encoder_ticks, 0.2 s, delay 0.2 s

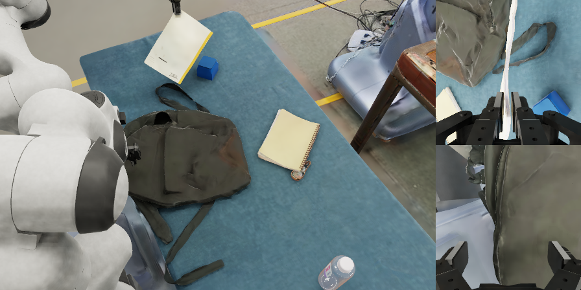R joints 111 -12 -51 -163 -20 160 -37, 157 102 105, 1 10 -99, 94 -33 -3, 75. L joints -91 -80 78 -92 45 74 125, 511 446 293, -15 -52 -84, 2 85 -53, 8. Camera 172 -516 1048, 25 48 -84, 89 -45 0
3316,1913,1465,197,1826,3863,1624,75,1015,1140,2930,998,2562,2895,3466,8

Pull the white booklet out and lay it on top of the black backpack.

3529,1951,1293,211,2095,3907,1401,37,1015,1140,2930,998,2562,2895,3467,0
